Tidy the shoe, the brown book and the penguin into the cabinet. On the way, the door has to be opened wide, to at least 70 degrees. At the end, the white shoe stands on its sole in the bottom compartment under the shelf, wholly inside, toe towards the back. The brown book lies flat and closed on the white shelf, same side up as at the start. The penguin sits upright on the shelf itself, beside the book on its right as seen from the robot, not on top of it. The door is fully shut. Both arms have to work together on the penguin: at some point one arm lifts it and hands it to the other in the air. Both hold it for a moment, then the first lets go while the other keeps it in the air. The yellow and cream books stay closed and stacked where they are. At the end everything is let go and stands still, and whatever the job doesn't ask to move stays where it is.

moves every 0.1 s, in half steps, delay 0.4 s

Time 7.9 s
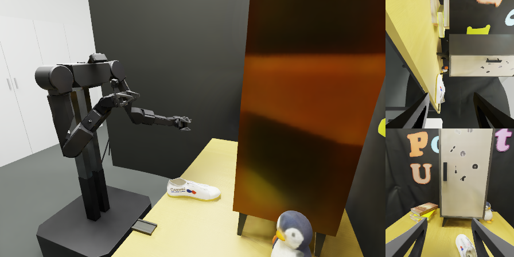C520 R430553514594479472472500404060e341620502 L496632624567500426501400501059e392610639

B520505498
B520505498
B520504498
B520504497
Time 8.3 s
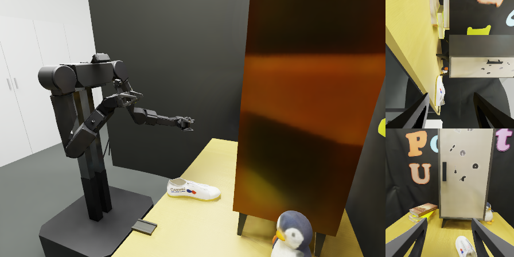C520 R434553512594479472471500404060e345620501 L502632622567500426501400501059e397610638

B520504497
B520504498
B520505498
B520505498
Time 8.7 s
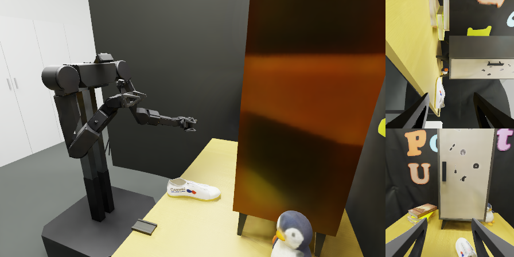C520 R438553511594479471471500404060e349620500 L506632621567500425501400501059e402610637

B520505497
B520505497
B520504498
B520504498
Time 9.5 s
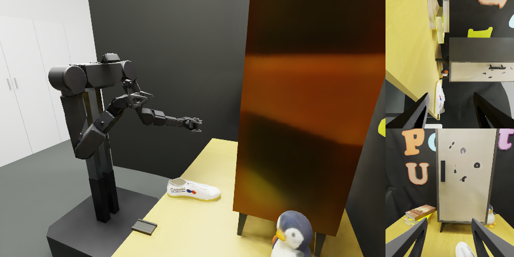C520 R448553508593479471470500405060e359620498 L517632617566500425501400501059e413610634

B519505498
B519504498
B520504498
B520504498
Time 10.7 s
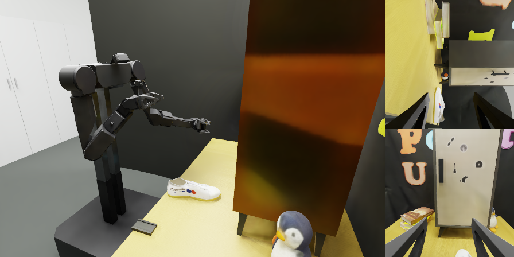C520 R462553503593479469469500405060e372620495 L532632612565500424501400501059e428610630

B520505498
B520505498
B520505497
B520505497
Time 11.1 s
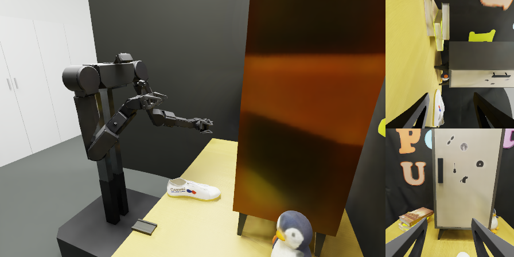C520 R466552502593479469468500405060e377620493 L537632610565500424501400501059e433610628

B520504497
B519504498
B519504498
B519504498
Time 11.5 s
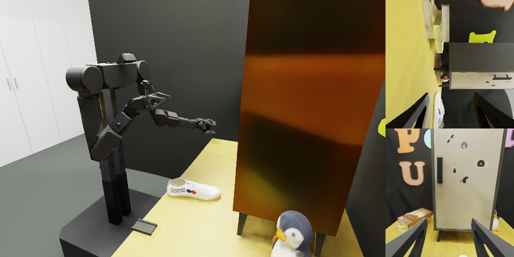C520 R471552500593479469468500405060e382620492 L542632608564500423501400501059e438610627

B520505498
B520505498
B520505498
B520505497
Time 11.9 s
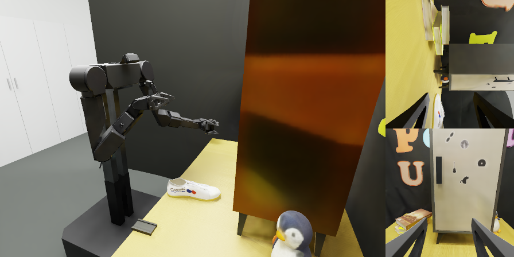C520 R475552498592479468467500405060e386620491 L547632606564500423501400501059e443610625

B520505497
B520504497
B520504498
B520504498
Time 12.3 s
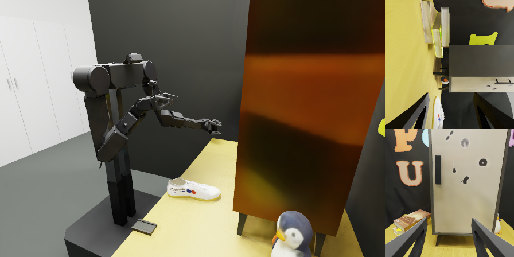C520 R479552497592479468467500406060e390620490 L551632605564500423501400501059e448610624

B520504498
B520505498
B520505498
B520505498
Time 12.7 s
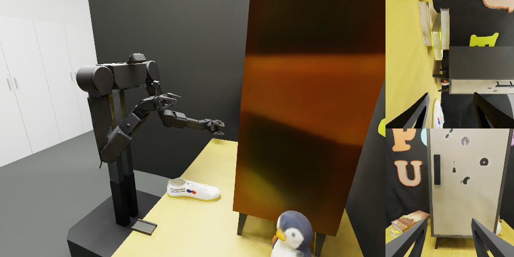C520 R485552495592479467467500406060e395620488 L557632602563500423501400501059e453610622

B519505497
B519505497
B519504497
B520504498
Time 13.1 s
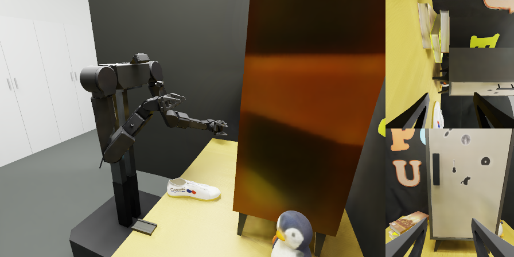C520 R489552493592479467466500406060e400620487 L562632600563500422501400501059e458610621

B520504498
B520504498
B520505498
B520505498
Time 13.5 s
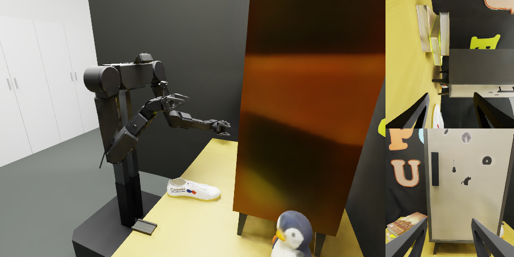C520 R493552492592479467466500406060e403620486 L566632599563500422501400501059e463610619

B520505497
B520505497
B520505497
B520504498
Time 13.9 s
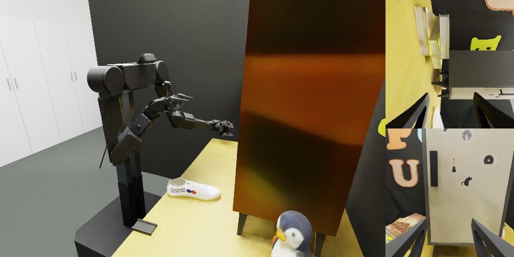C520 R498552490592479466466500406060e409620485 L572632596562500422501400501059e469610618

B520504498
B520504498
B519505498
B519505498
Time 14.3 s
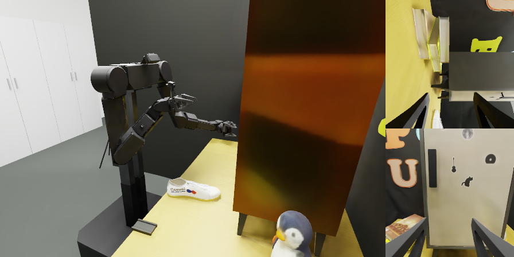C520 R503552488592479466465500406060e413620483 L577632594562500422501400501059e474610616

B519505497
B520505497
B520504498
B520504498
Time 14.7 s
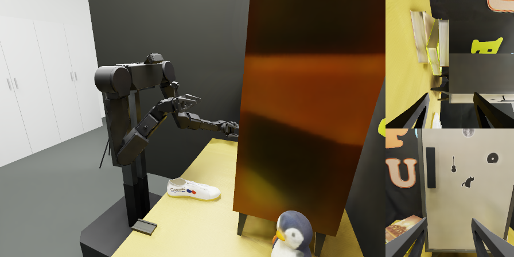C520 R507552487592479466465500406060e418620482 L582632592562500421501400501059e479610614

B520504498
B520505497
B520505497
B520505498
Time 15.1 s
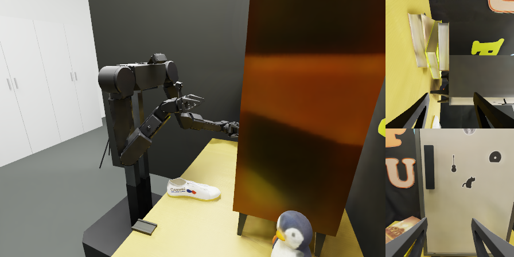C520 R512552485591479465464500407060e422620481 L587632590561500421501400501059e484610613

B520505498
B520504498
B520504497
B520504497
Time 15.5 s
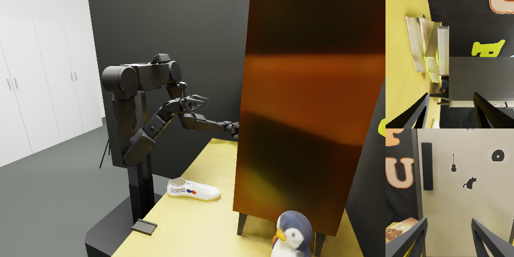C520 R516552483591479465464500407060e427620479 L592632588561500421501400501059e489610611

B519505497
B519505498
B519505498
B520505498
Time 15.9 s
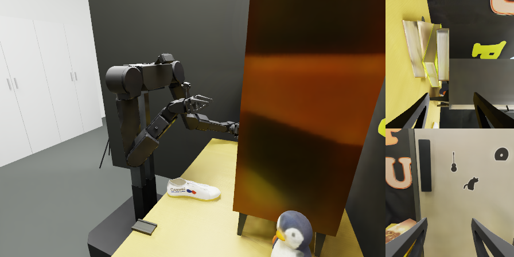C520 R521552481591479464464500407060e431620478 L597632586561500421501400501059e494610609

B520504498
B520504498
B520504498
B520505497
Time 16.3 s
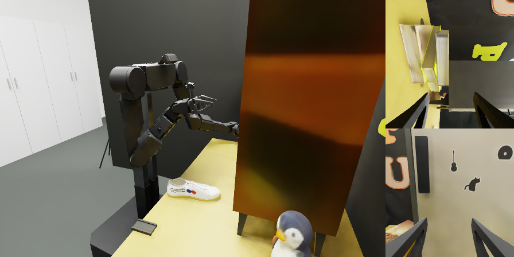C520 R525552480591479464463500407060e436620476 L602632584560500420501400501059e499610608

B520505497
B520505497
B520505498
B520504498
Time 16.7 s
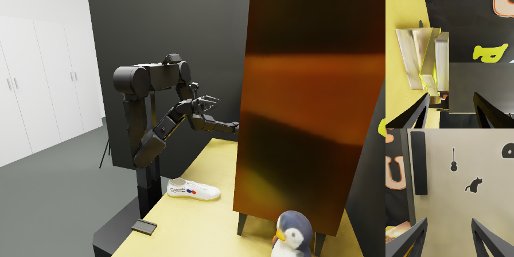C520 R530552478591479464463500407060e440620475 L607632582560500420501400501059e504610606

B519504498
B519504498
B519505498
B520505498
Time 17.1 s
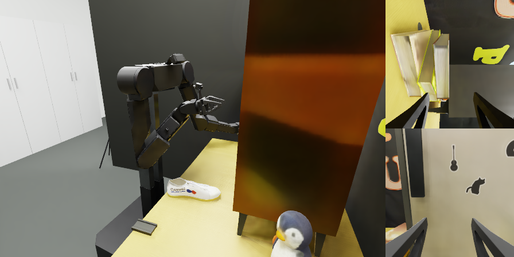C520 R534552476591479463462500407060e445620473 L612632580560500420501400501059e509610604

B520505497
B520505497
B515504498
B510503499
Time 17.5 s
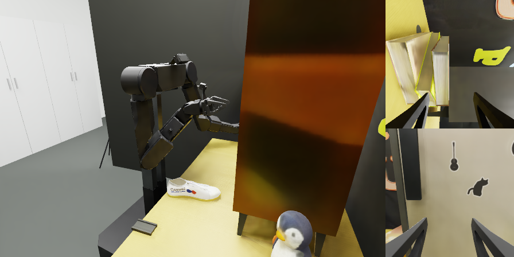C520 R538552474590479463462500407060e448620472 L616632578559500420501400501059e513610603

B505502499
hold
hold
hold
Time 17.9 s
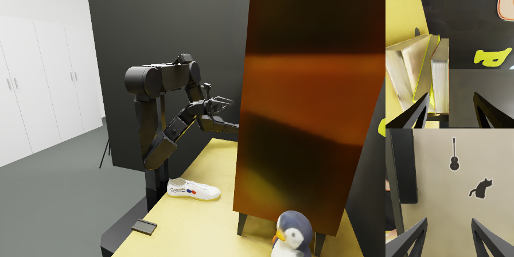C520 R543552472590479463462500408060e453620471 L621632575559500419501400501059e518610601

hold
L511508483
L519514468501498502500
L523520457
L510516468
L505524470
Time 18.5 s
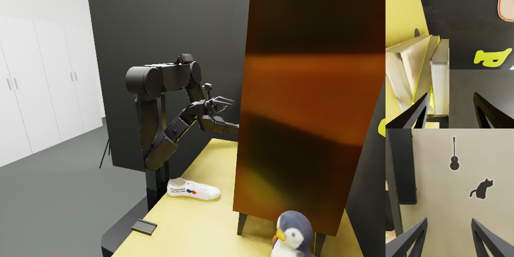C520 R543552472590479462462500408060e454620470 L622632575559500419501400501059e519610601

L503526471500500504500
L506522468
L506516468
L506518472
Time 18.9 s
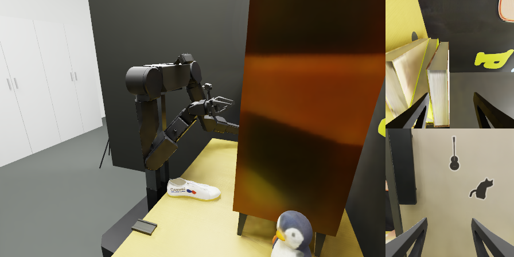C520 R543552472590479462461500408060e454620470 L626632571560500420499400500059e523610598

L505518475
L504518473
L502518474499500503500
L500514478
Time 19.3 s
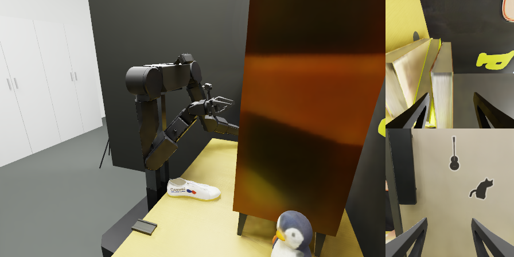C520 R543552472590479462461500408060e454620470 L627634569561500421500400499059e525610597

L497514481
L496512484
L497512486
L497510486
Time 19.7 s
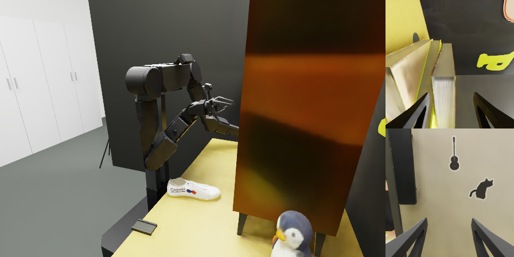C520 R543552472590479462461500408060e454620470 L629635567562500421499400499059e526610596

L497510486
L498508487
L498506492
hold
hold
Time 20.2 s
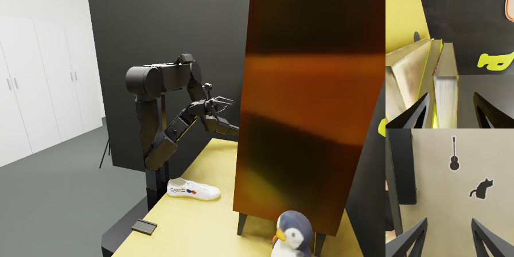C520 R543552472590479462461500408060e454620470 L629636566561501421500400499059e527610595

hold
L511502481
L521504462
L528500454
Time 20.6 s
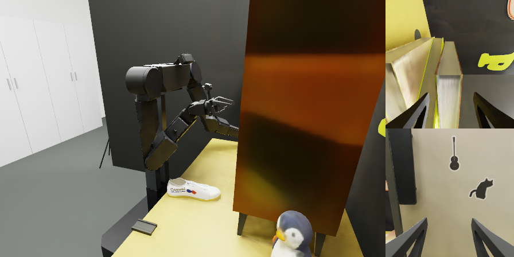C520 R543552472590479462461500408060e454620470 L629637564561501421501400500059e527610594

L526500459
L525502469
L524504468
L514502479
L504502491
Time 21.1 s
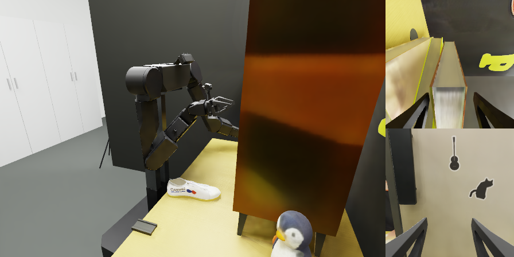C520 R543552472590479462461500408060e454620470 L633637558561500421500400499059e531609591

L497504504501498502460
L497504504501498502460
L496500502500500500460
L496498502499500498461
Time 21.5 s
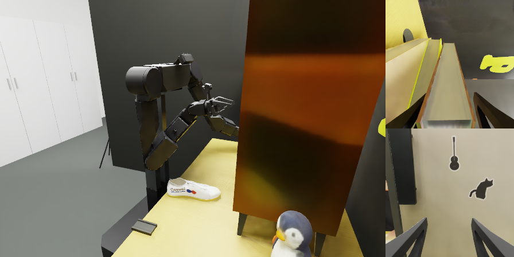C520 R543552472590479462461500408060e454620470 L637637553561500421500400500059e536607588

L497498504499500498461
L497500504500500500461
hold
hold
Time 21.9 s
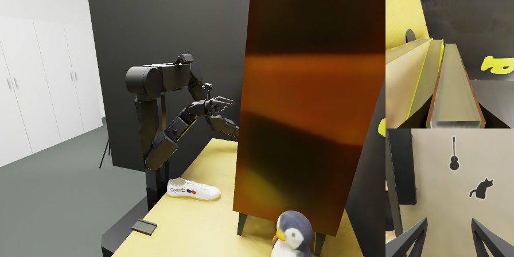C520 R543552472590479462461500408060e454620470 L637637553561501421501400500039e536607588

L499472503
L499444503
L496418502502500495490
L501402497499500489490
L482382505499498485490
L464364514496496484490
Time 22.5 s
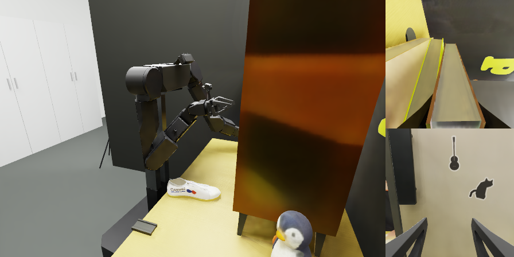C520 R543552472590479462461500408060e454620470 L637637553561502421503400500039e535608588

L444356522497494481490
L440360524499496480490
L434360520496496479490
L432364521497496481490e444510500
